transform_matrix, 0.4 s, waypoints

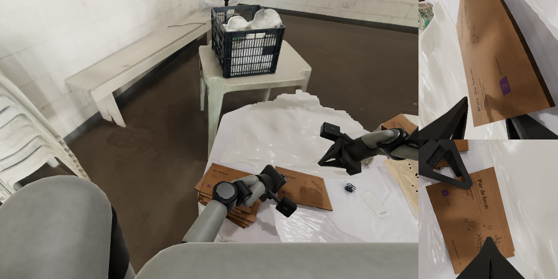R 448 -278 130, 22 48 -85, 91 -41 0, 0. L 444 -172 37, 42 -73 -54, -27 46 -84, 37. Base. Camera 65 58 630, 70 1 -72, 0 -100 -1
right matrix: 0.347 0.911 0.222 0.448 0.773 -0.412 0.483 -0.278 0.532 0.004 -0.847 0.130; gripper: 0.000
left matrix: -0.864 -0.272 0.423 0.444 -0.503 0.463 -0.730 -0.172 0.003 -0.844 -0.537 0.037; gripper: 0.037
base: 0.000 0.000 0.000

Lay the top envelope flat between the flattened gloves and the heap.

right matrix: 0.347 0.911 0.224 0.448 0.773 -0.413 0.482 -0.278 0.531 0.006 -0.847 0.130
left matrix: -0.862 -0.316 0.395 0.447 -0.506 0.544 -0.669 -0.163 -0.003 -0.777 -0.629 0.033; gripper: 0.045
